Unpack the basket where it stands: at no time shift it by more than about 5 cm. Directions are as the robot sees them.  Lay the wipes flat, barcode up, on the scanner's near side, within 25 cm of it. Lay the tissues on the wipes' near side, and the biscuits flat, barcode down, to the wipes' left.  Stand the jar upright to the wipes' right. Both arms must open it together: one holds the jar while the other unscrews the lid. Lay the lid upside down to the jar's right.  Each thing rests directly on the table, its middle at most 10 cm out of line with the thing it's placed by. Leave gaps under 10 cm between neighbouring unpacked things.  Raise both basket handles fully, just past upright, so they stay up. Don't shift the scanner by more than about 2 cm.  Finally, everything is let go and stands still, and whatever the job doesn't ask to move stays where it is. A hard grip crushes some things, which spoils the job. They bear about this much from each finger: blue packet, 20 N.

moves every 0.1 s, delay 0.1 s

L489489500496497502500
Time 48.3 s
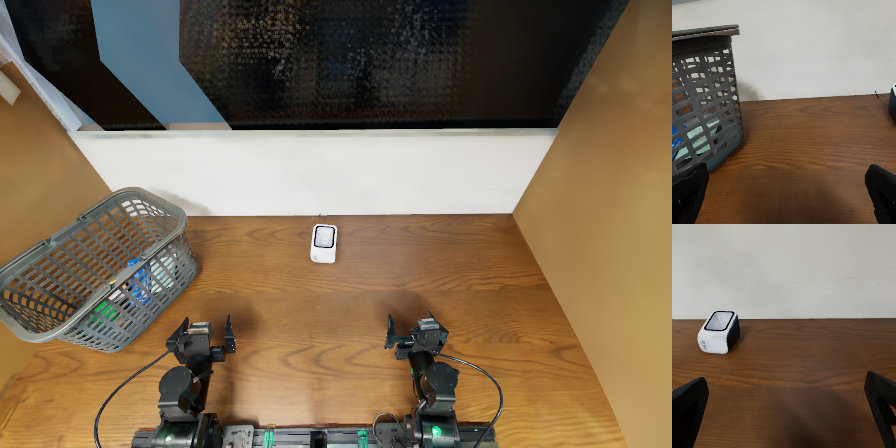C550 R548683326490508599599502510097 L421683320490509599599513509097

L478478500491494504500
L463457501486492507500
L457438502486493509500
L454432505485496510500
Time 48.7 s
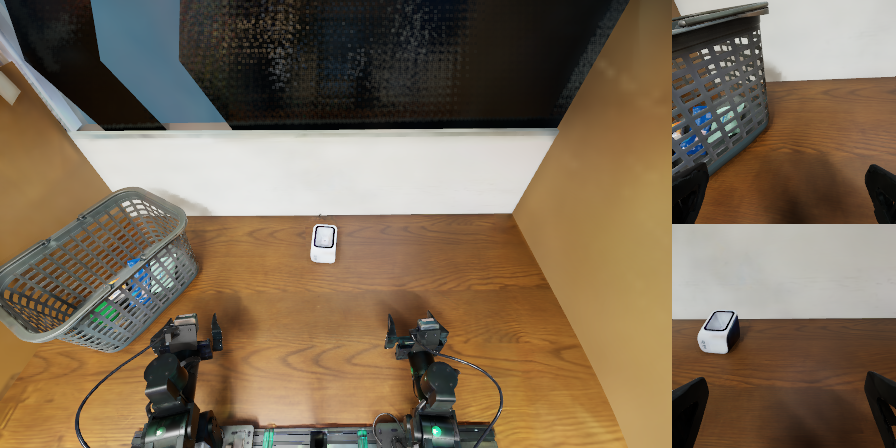C550 R548683326490508599599502510097 L410679319476524594597517520097

L454434508484500511500
L453438513485504509500
L453441516486507507500
L453446521489510505500
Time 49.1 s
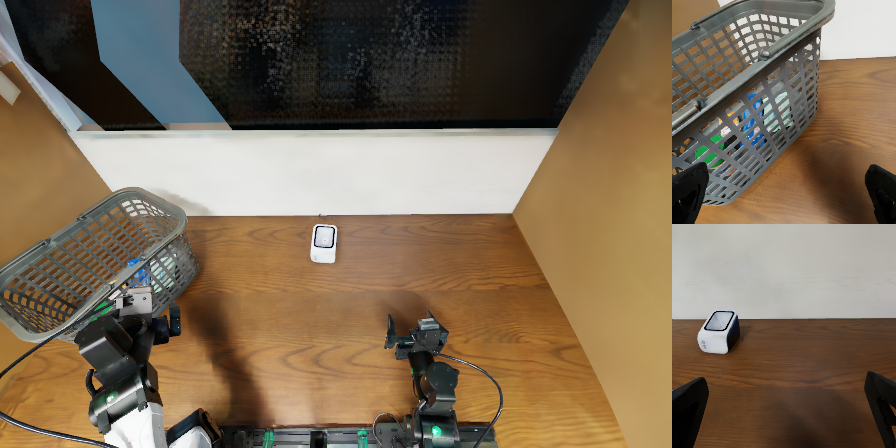C550 R548683326490508599599502510097 L391661319467545583594525524097

L452449524491511504500
L453454526494512502500
L452459527495513501500
L453460526499513501500
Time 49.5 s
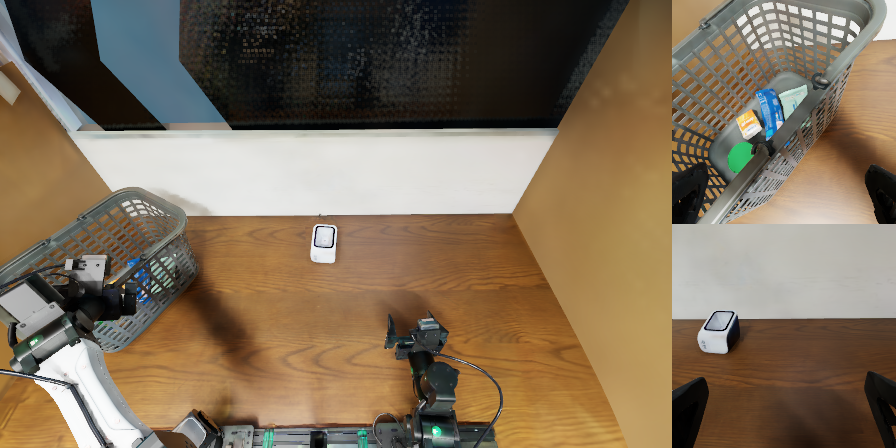C550 R548683326490508599599502510097 L372650326474560576596523515097

L452464527501513502500
L454470526503513501500
L456474525504513501500
L461478521505512502500
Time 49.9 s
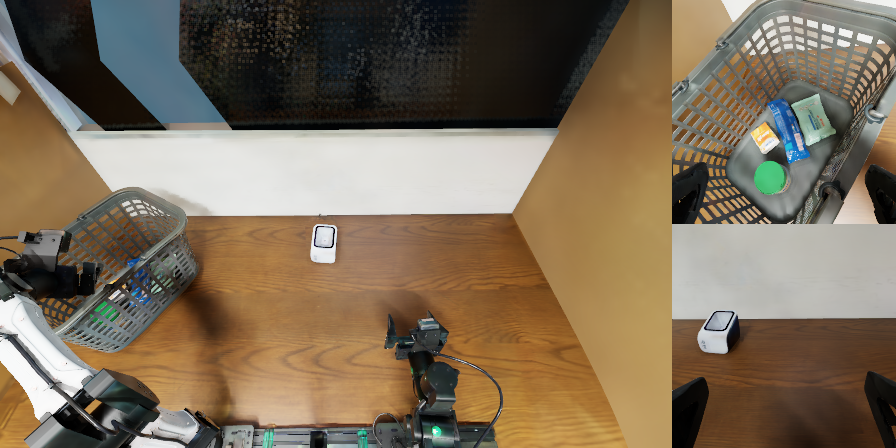C550 R548683326490508599599502510097 L354642333483564575598519506097

L466480519506511503500
L476483514506509504500
L482486511506508504500
L491489506505506502500
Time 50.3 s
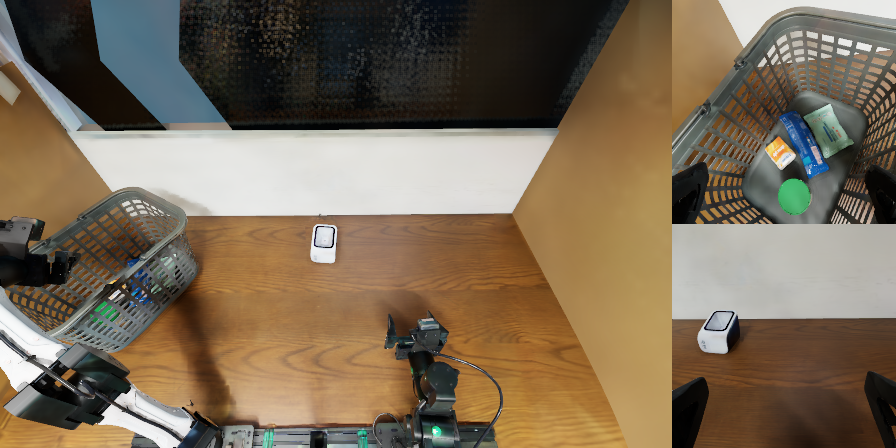C550 R548683326490508599599502510097 L343638338489562578598519499097

L496491504504505502500
L499493503503503501500
L499494502503503501500
L499495502503502501500
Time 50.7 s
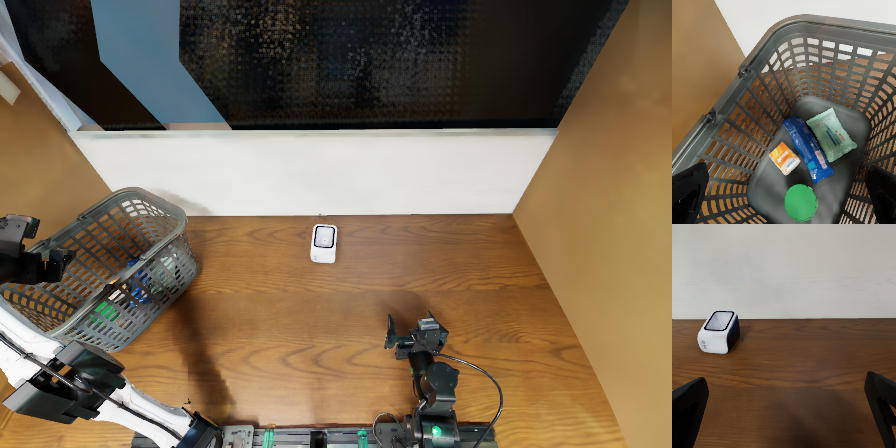C550 R548683326490508599599502510097 L341637339490560579598520497097

L499496502502502501500
L499497501
L499498501
hold
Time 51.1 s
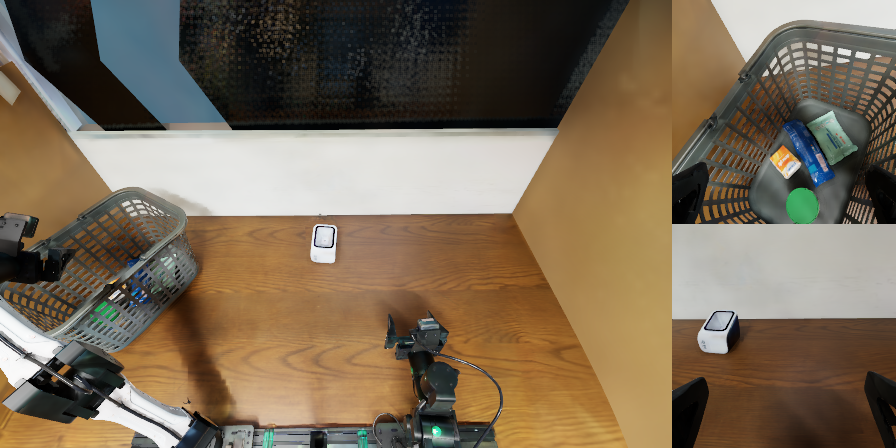C550 R548683326490508599599502510097 L341636340491559580598521496097

hold
hold
L496514501494503504500
L492527501488506509500
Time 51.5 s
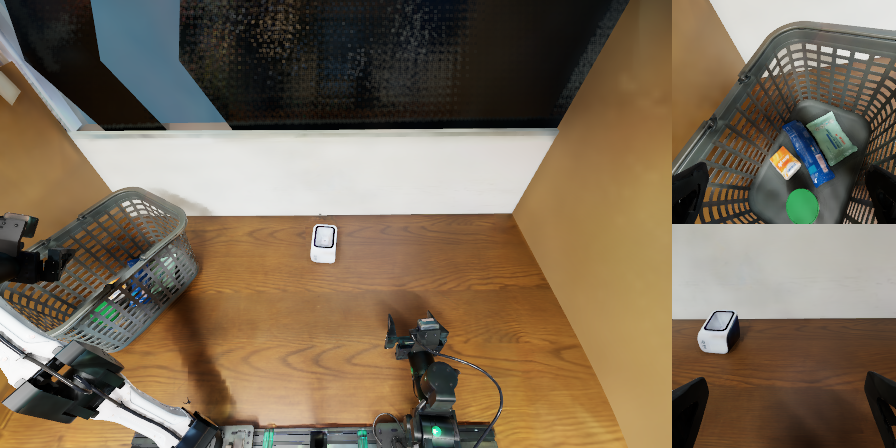C550 R548683326490508599599502510097 L341636340491559580597522494097

L487546502479511515500
L483559502472514520500
L482563502468518524500
L483564501465521526500
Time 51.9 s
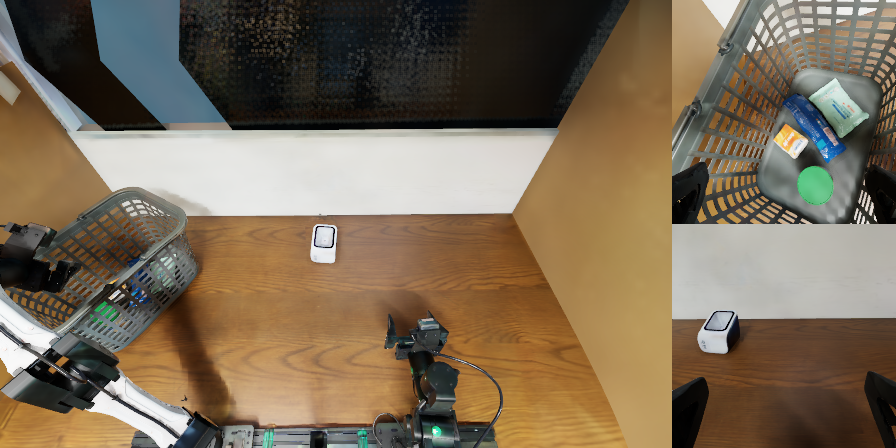C550 R548683326490508599599502510097 L337650340493573568594528480097

L483560497464523526500
L484557494463524525500
L489553489462524522500
L494549486461525519500
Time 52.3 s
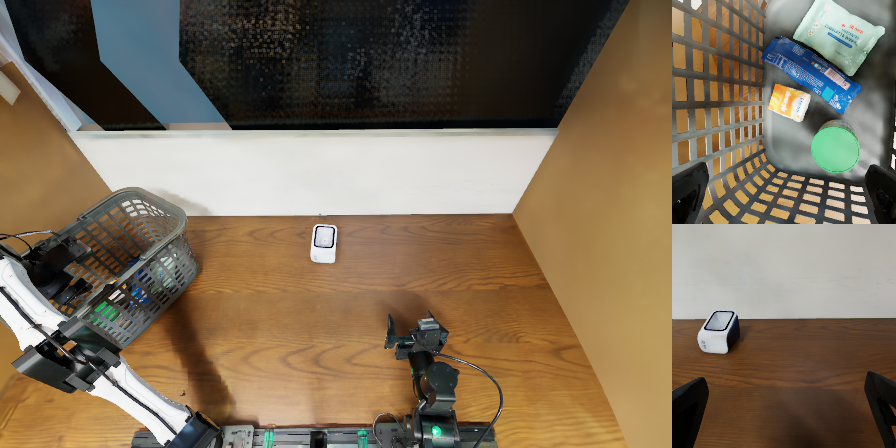C550 R548683326490508599599502510097 L333670340490591541579532448097

L500540483463523516500
L502533483466522514500
L505524482471517510500
L506522483474514506500
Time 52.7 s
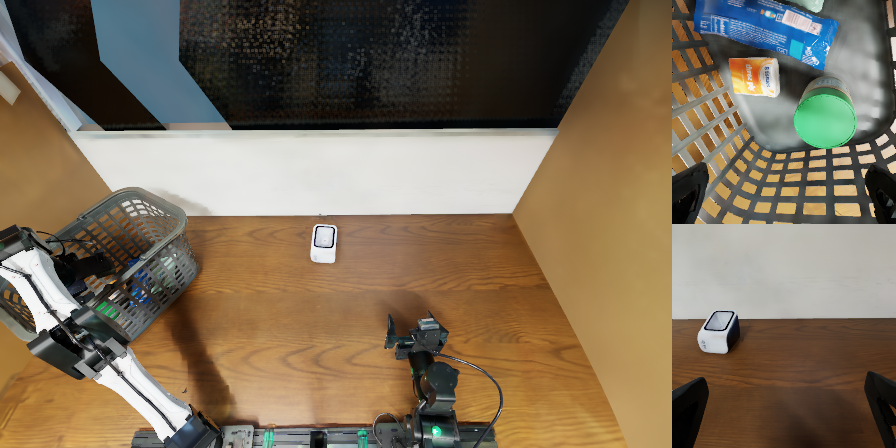C550 R548683326490508599599502510097 L333682338484598513560520423097

L504517487481509504500
L502513492488505503500
L502508494492503502500
L503506495493502501500
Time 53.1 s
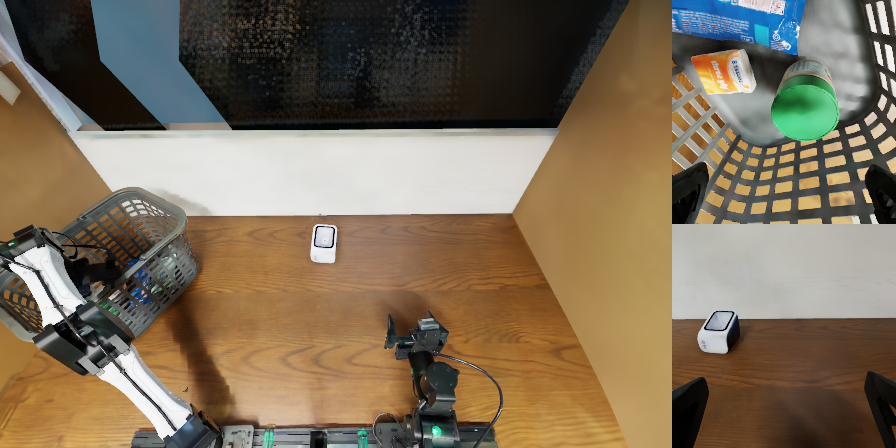C550 R548683326490508599599502510097 L334685335482598501553510416097

L503504497495501502500
L503504498495501502500
L504504498496501501500
hold
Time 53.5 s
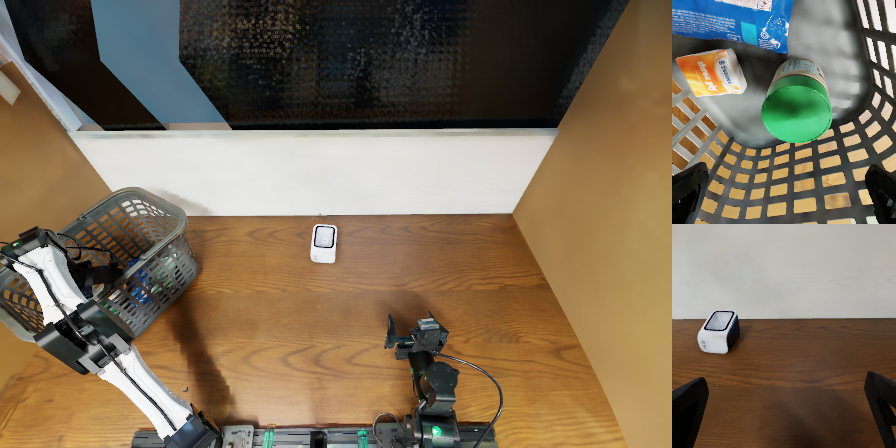C550 R548683326490508599599502510097 L335687334482598497552507415097

L500498499
L499496500
L500496501
L500496501
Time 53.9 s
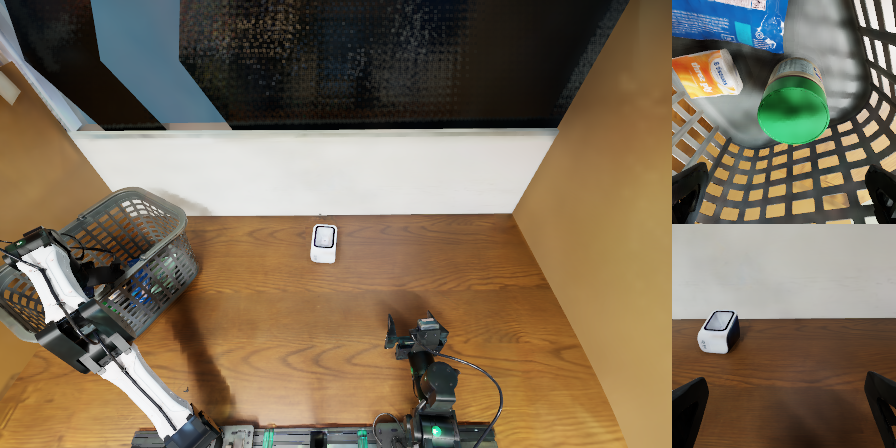C550 R548683326490508599599502510097 L335688334482598495552505415097

L500496501
L501496500
L501496500
L501496500
L501496500
L500513500498500497495
L500531499495500494495
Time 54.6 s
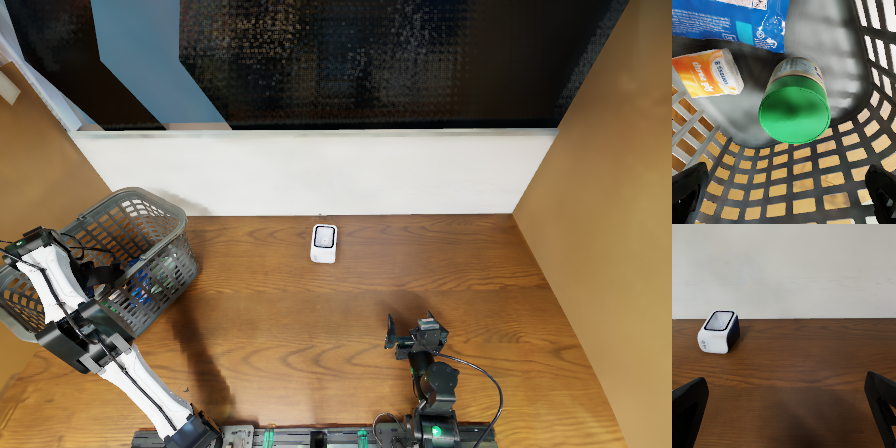C550 R548683326490508599599502510097 L335688334482598495552506415096

L499543499494500492500
L498554498493500492500
L498556497493500492500
L499552495494499493500
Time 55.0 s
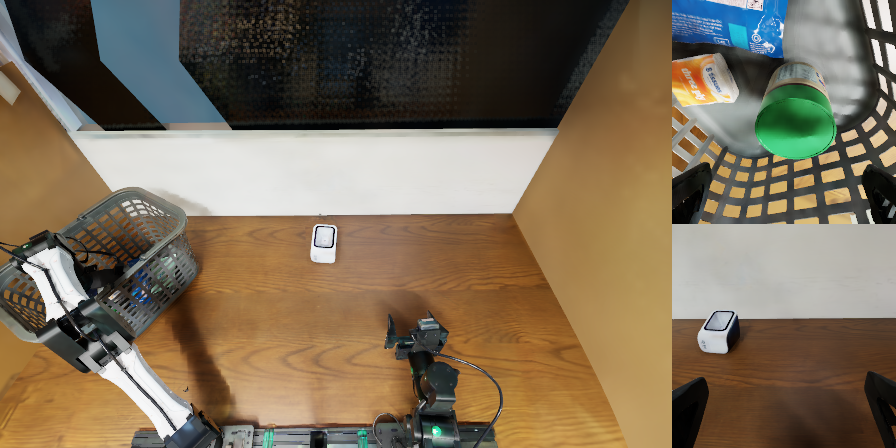C550 R548683326490508599599502510097 L335694335484598493552503414093

L499538495496499495500
L500528495496499495500
L500520496497499496500
L499517496497499496500
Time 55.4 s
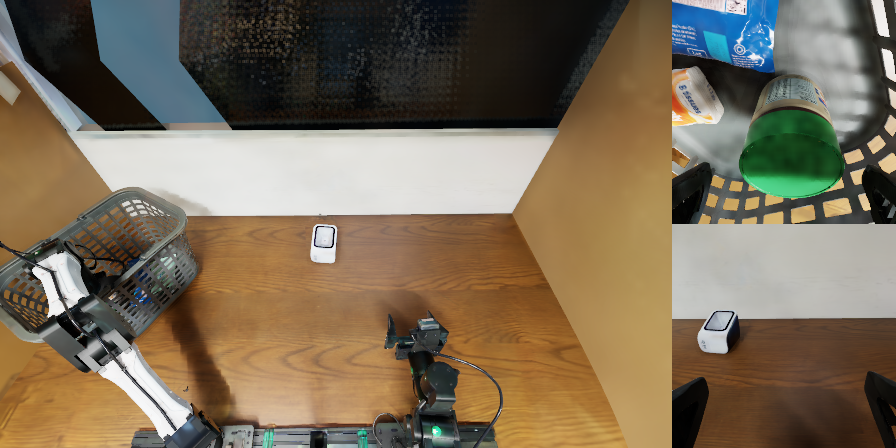C550 R548683326490508599599502510097 L335701334486599491551500414093

L499517496497499496500
L498517496497499497500
L499516498498500497500
L500511498
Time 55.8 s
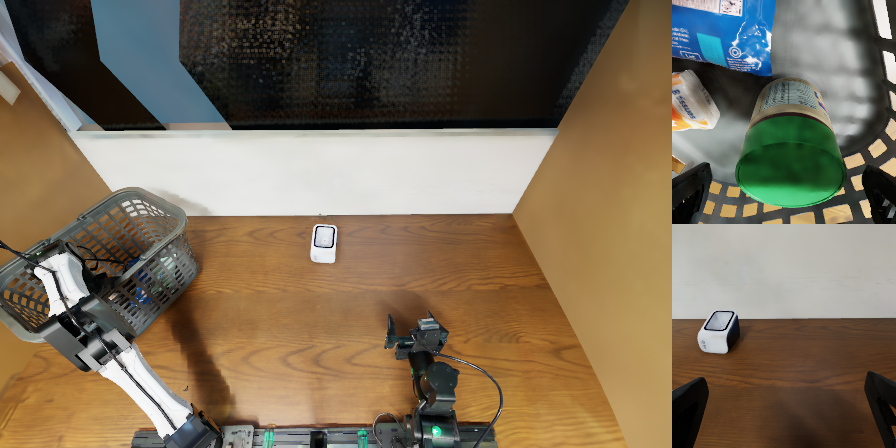C550 R548683326490508599599502510097 L335703334487599490551498414093

L499506498
L499503499
L499502499
hold
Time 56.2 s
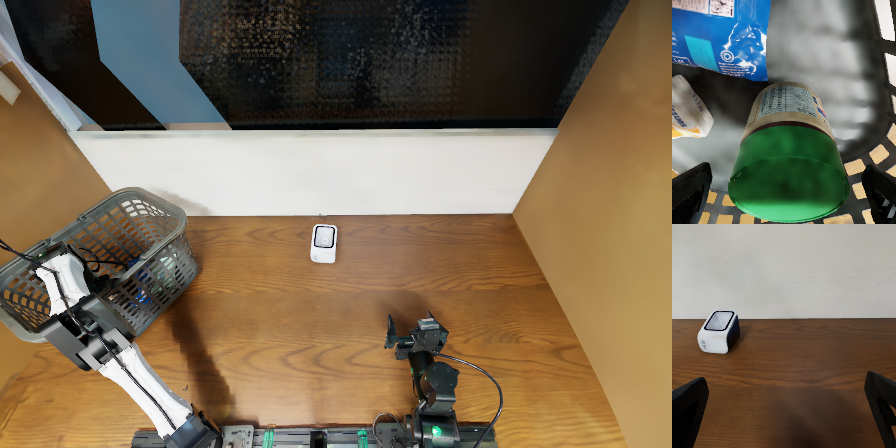C550 R548683326490508599599502510097 L335705334488599489551496414093

hold
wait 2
L500500500500500500491
L500500500500500500491
L500500500500500500482
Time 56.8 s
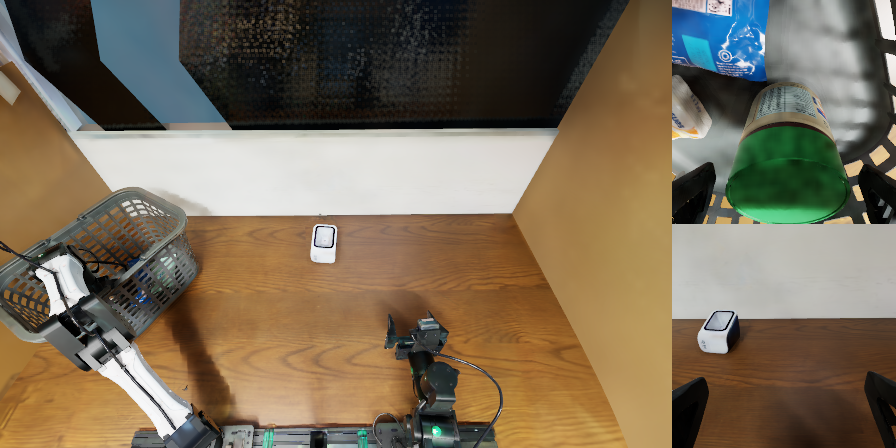C550 R548683326490508599599502510097 L335706334489599489551496414086

L500500500500500500482
L500499500500500500482
L500499500500500500482
L500500500500500500482
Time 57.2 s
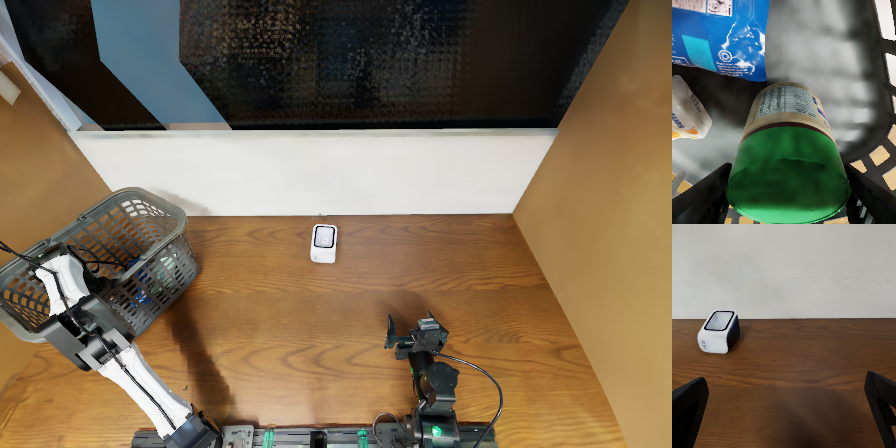C550 R548683326490508599599502510097 L335706334489599489551496414066

L500500500500500500482
L500499500500500500491
L500500500500500500491
L500500500500500500491
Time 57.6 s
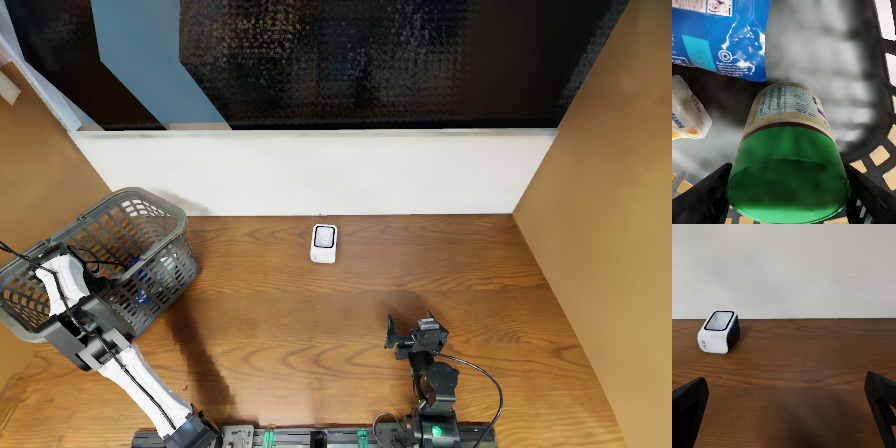C550 R548683326490508599599502510097 L335706334489599489551496414065

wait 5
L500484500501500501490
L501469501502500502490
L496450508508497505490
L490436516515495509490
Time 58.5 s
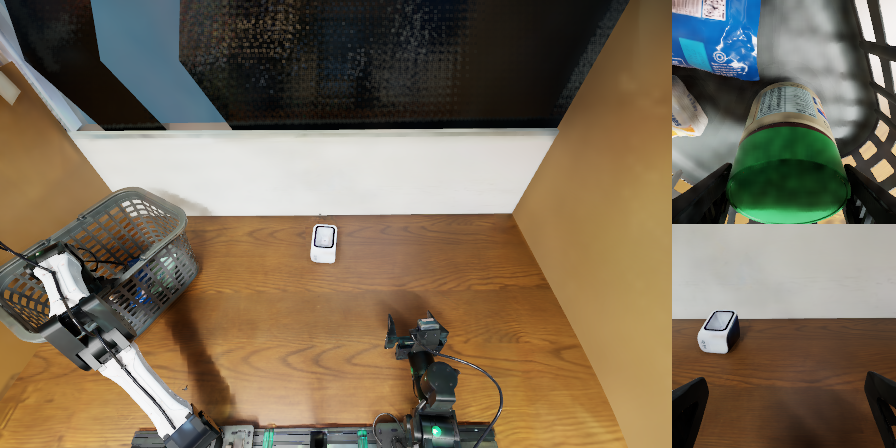C550 R548683326490508599599502510097 L336702333490599489551495414065

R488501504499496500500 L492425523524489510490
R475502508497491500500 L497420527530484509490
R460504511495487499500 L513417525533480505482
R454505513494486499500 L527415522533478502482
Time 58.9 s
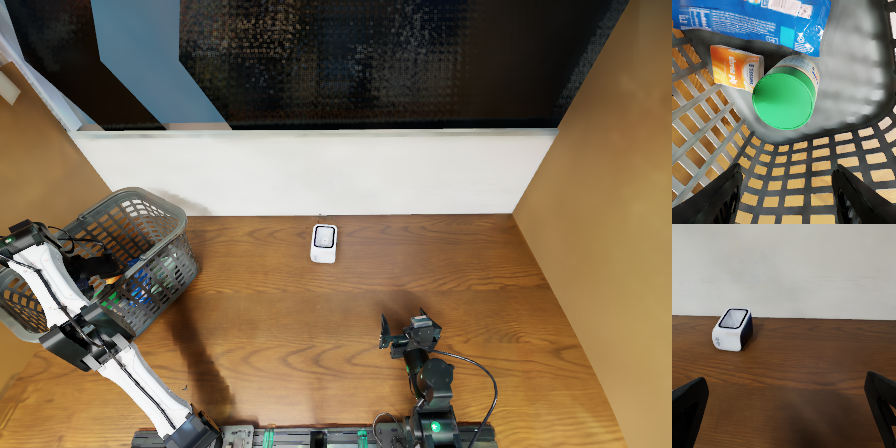C550 R539684328478511597598502522097 L333677341478597513559524423050

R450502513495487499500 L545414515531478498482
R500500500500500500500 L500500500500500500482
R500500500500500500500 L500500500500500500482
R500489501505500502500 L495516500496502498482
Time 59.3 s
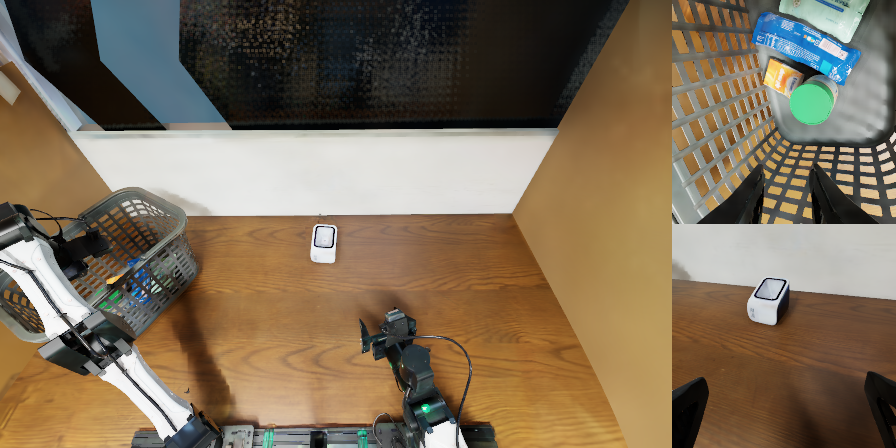C550 R531689329469519593595502531097 L337666343476594525567535435024

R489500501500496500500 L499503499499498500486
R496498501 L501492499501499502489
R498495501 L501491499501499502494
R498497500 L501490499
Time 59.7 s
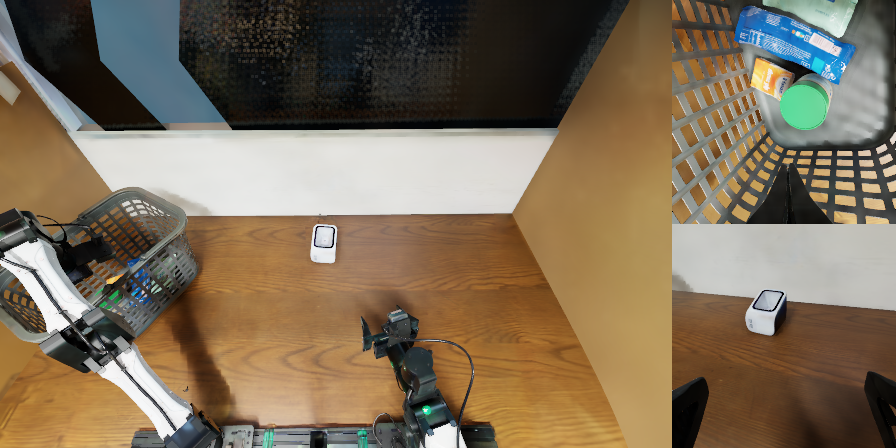C550 R530688329468517593595502532097 L336671343479595522567530433000

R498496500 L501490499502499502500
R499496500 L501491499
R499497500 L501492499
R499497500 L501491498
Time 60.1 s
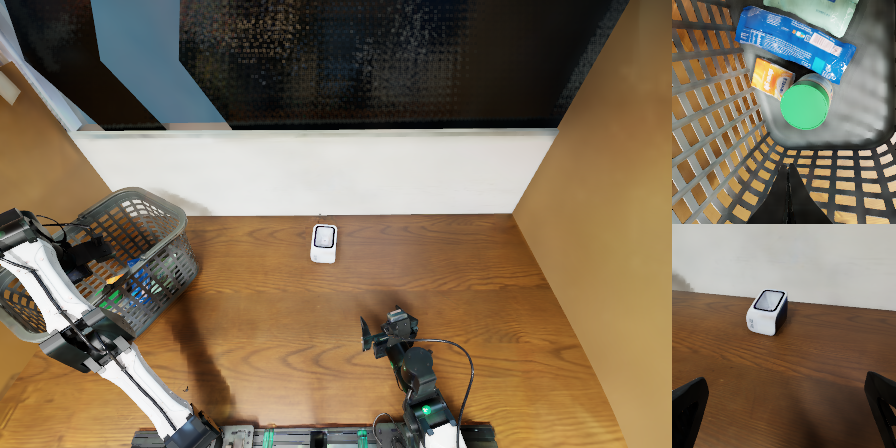C550 R530688329468517593595502532097 L336671343479595522567530433000

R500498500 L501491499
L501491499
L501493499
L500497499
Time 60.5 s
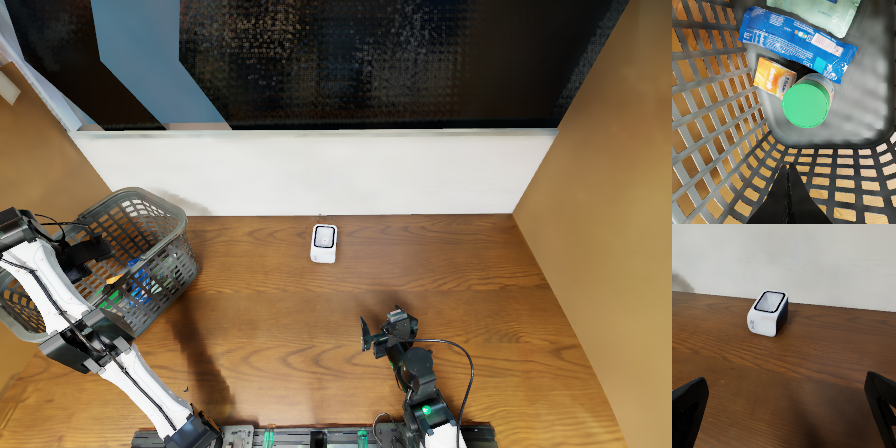C550 R529688329468516593595502533097 L336669343478595523568532434000

hold
hold
L500503500
L500504500
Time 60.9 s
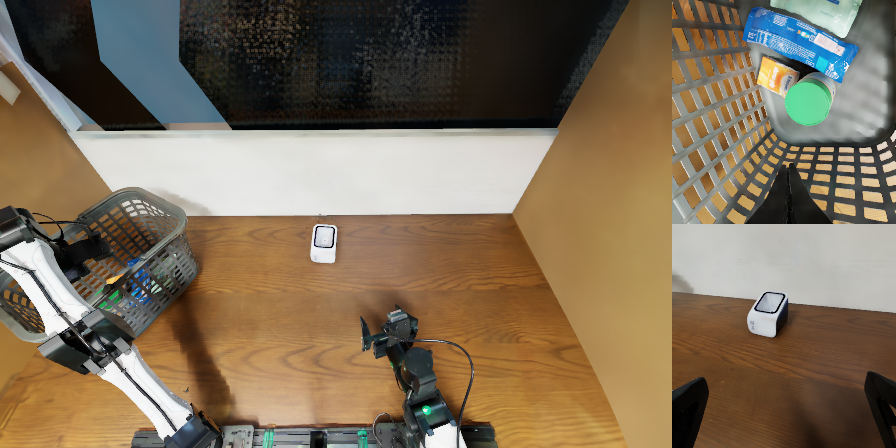C550 R529687329468516593595502533097 L337668343477594524567533434000

L500503500
hold
hold
hold
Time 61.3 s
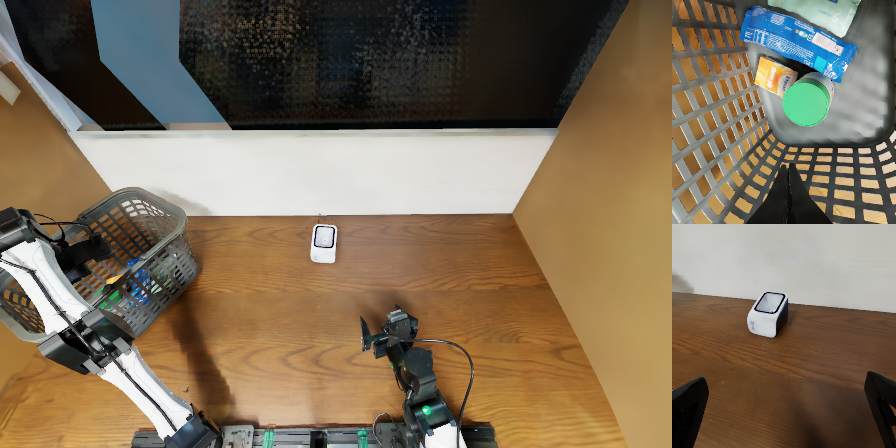C550 R529687329468516593595502533097 L336669343478595523568532434000

hold
L498502502501492499540
L495505503503485497540
L494508503505474495540
L493512504507466493540
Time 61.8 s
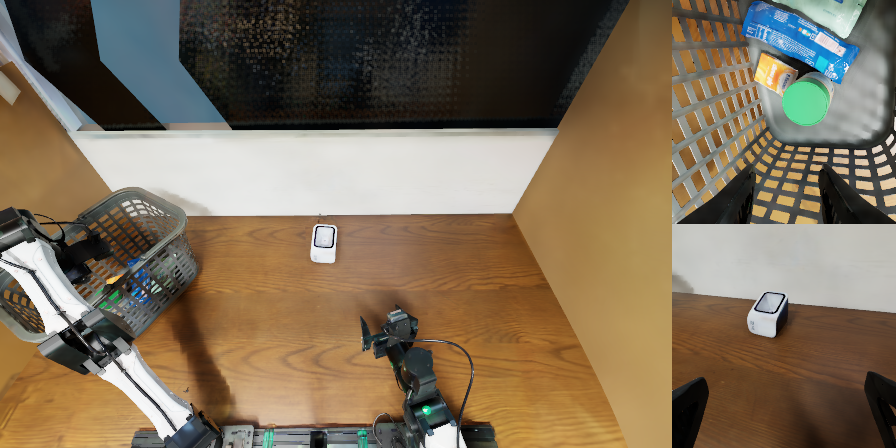C550 R529687329468516593595502533097 L336669343477595523573532440044

L494517504507461491540
L497519501507458489529
L498518502508456489514
L499519502509455489500
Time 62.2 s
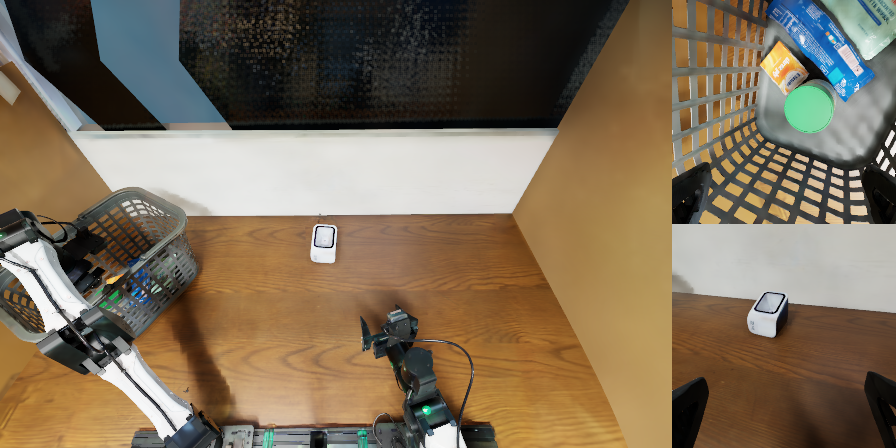C550 R529687329468516593595502533097 L334672343475595521592530474095

L499516503509455490500
L501515503509455490500
L501513503510455491500
L501517504509455490500
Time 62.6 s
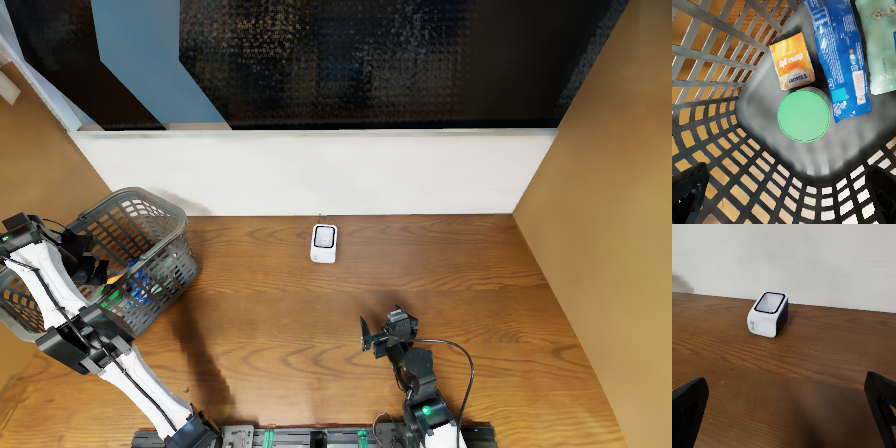C550 R529687329468516593595502533097 L333677343475595519596521519097

L503516502509455490500
L502516503510455491500
L502518503508459491500
L503513502508462492500
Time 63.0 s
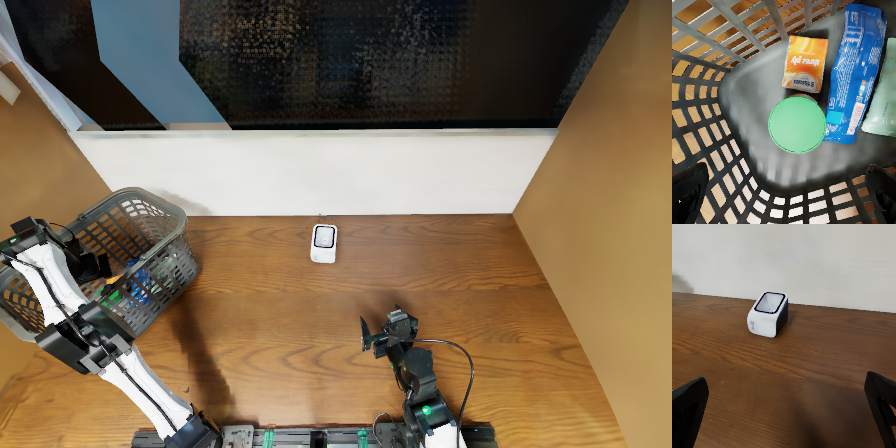C550 R529687329468516593595502533097 L333682343476596517579509561097

L502509503507469495500
L502510503505475496500
L503505502503484498500
L502500503501491499500
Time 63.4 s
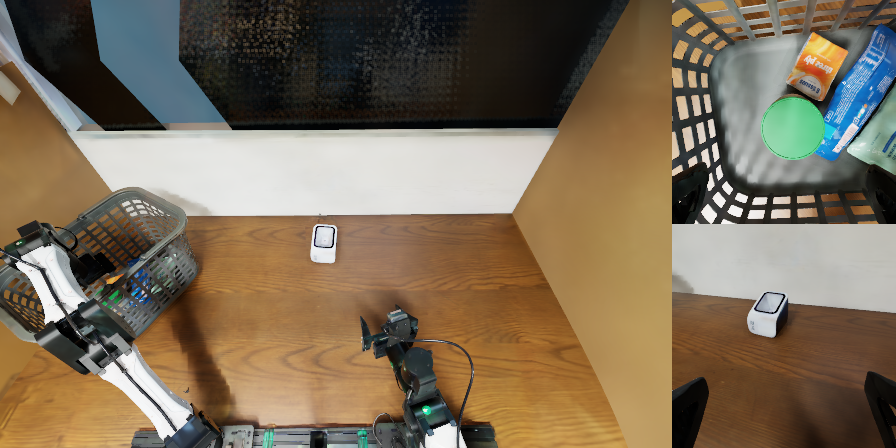C550 R529687329468516593595502533097 L333686343476596516557500582097

L503498502500496500500
L502498503
L501498503
L501498503
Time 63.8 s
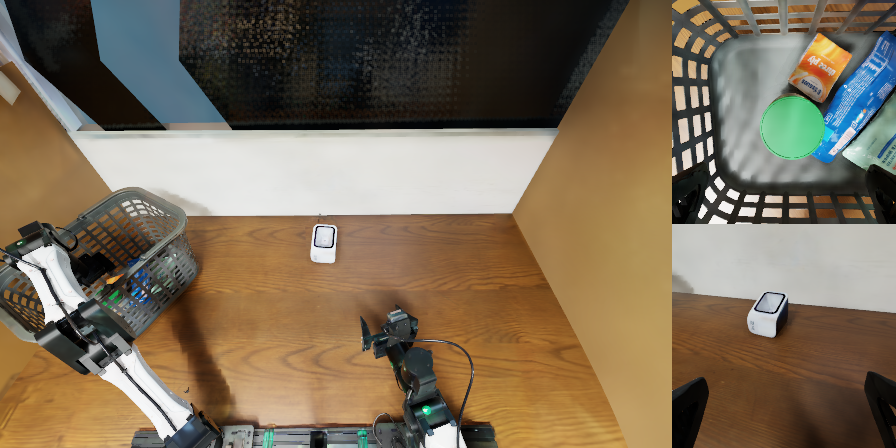C550 R529687329468516593595502533097 L333686343476596515552499586097

L501498503
L500499502
hold
hold
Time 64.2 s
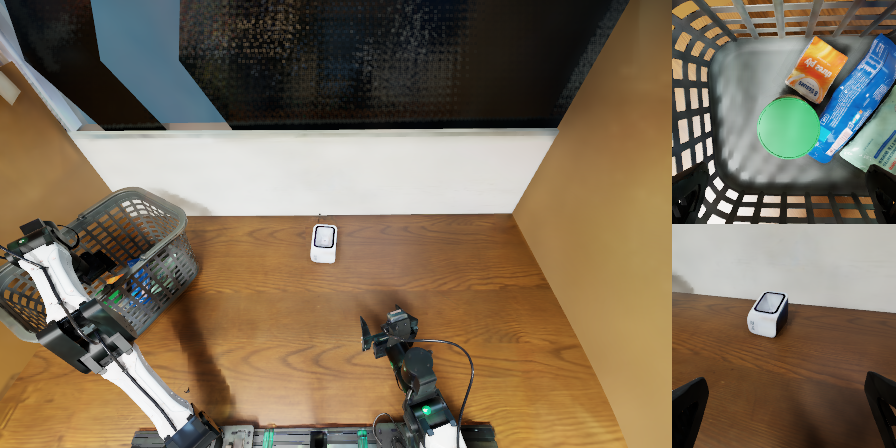C550 R529687329468516593595502533097 L333685344475596516552499585097

L500502500
L500503500
L500503500
L500504500
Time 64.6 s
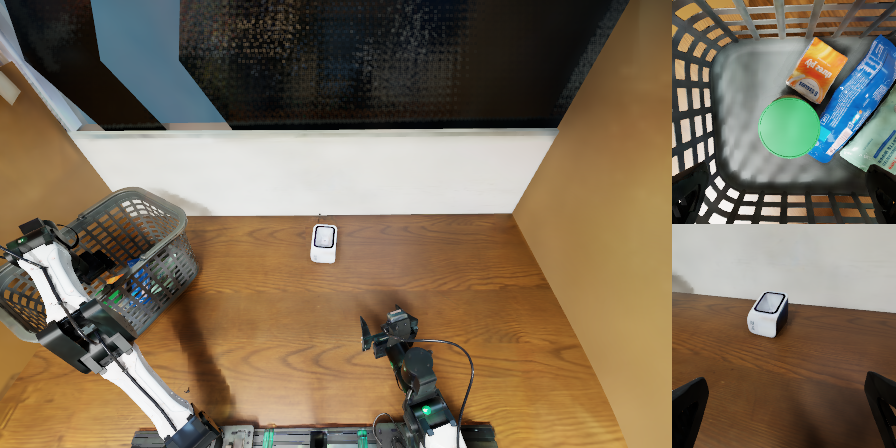C550 R529687329468516593595502533097 L333684344475596516552500585097

L500504500
L498516502500501499495
L496529503500502499495
L497542503
L499544501499502497500
L499536500500502498500
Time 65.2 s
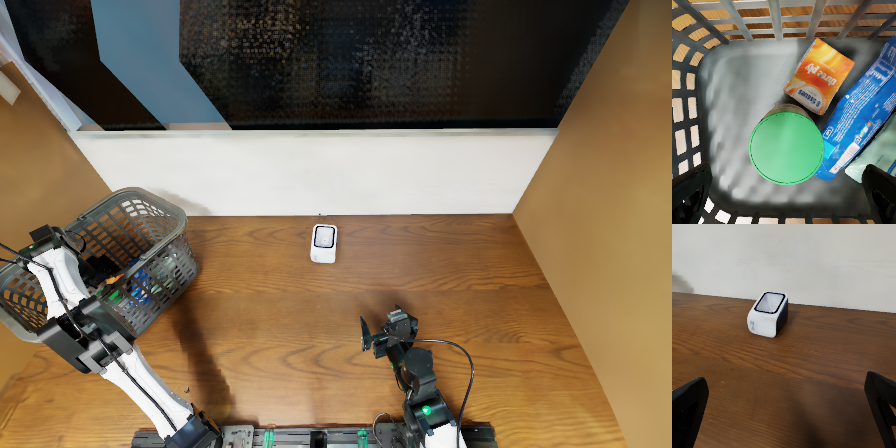C550 R529687329468516593595502533097 L331694346474595516552500585093

L500532499500502498500
L500527498500502498500
L500525498500502498500
L501518497500502498500
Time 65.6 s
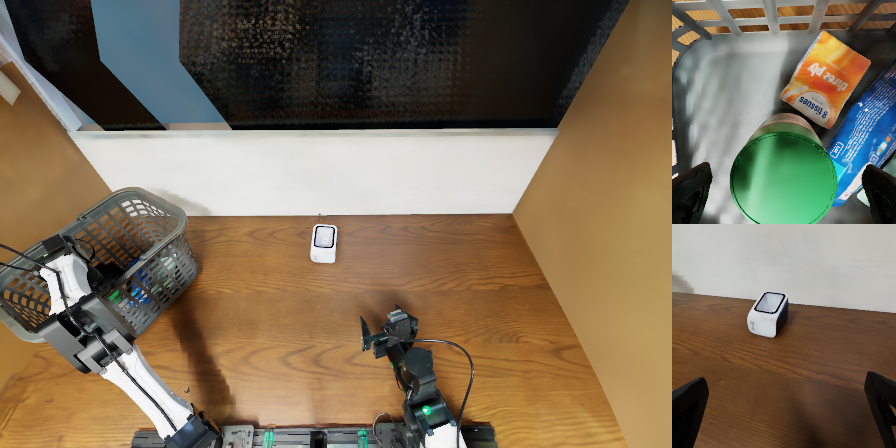C550 R529687329468516593595502533097 L330704347474595517552499585093

L502513496500502497500
L502510496500502497500
L502508497500502497500
L502508498
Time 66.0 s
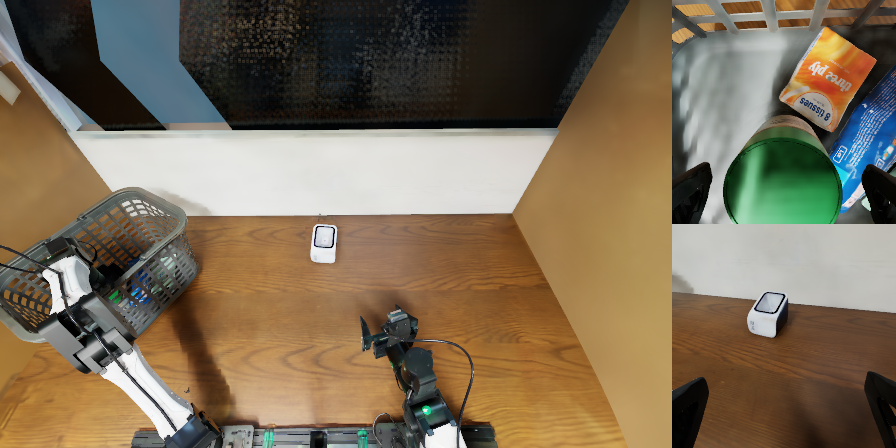C550 R529687329468516593595502533097 L330705347474595517553500585093

L502508498
L502508498
L501507498
L500504498
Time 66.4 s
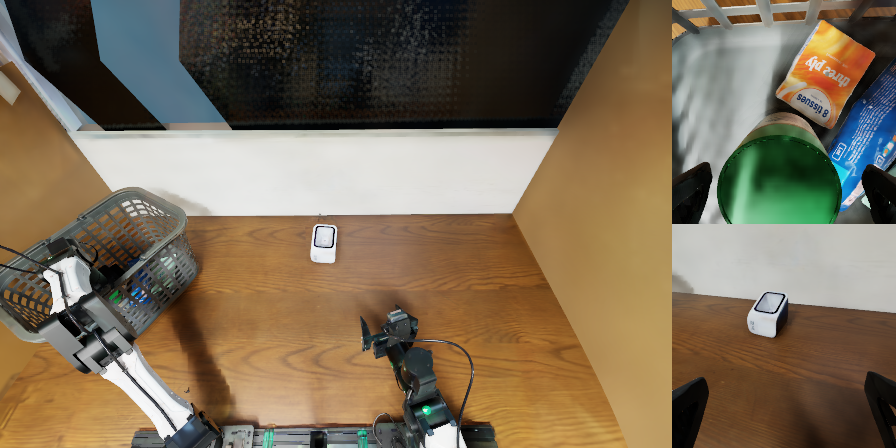C550 R529687329468516593595502533097 L331706347476596517554499584093

L499503498
L499503498
L499502499
hold
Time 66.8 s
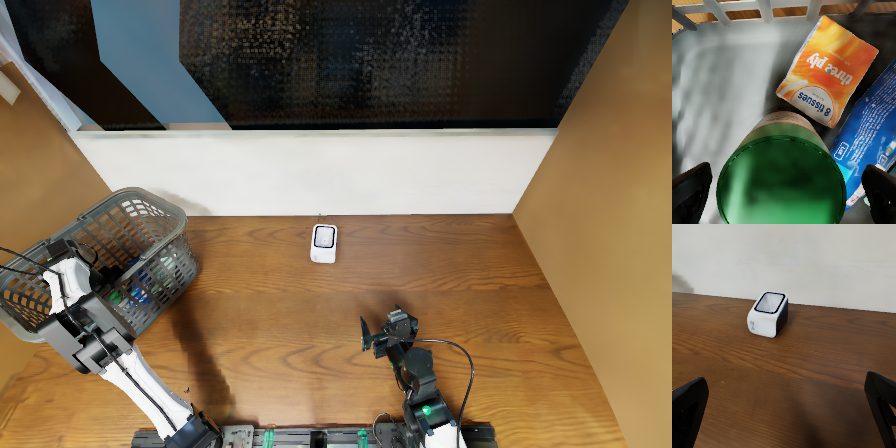C550 R529687329468516593595502533097 L331707346477596517554498584093

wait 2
L500501500500500500491
L500501500500500500491
L500501500500500500482
L500501500500500500482
